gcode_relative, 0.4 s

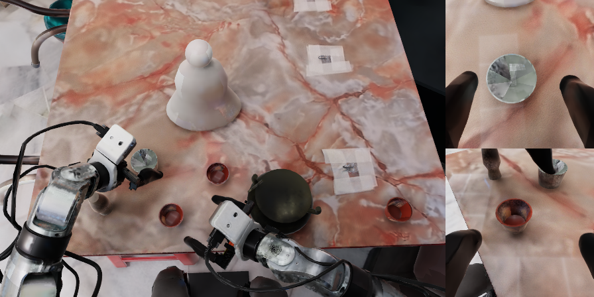R 222 19 420, 50 74 -45, 83 -56 0, 75. L 348 148 403, 50 -41 -76, -63 -78 1, 73. Camera 76 -11 1059, 41 -1 -91, -3 -100 0

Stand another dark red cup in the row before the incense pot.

T1 G91 G1 X-4.1 Y-22.6 Z7.4 A1.2 B-0.4 C0.2 S75.4
T2 G91 G1 X-1.2 Y-7.7 Z1.8 A-0.5 B-0.7 C-2.5 S75.6
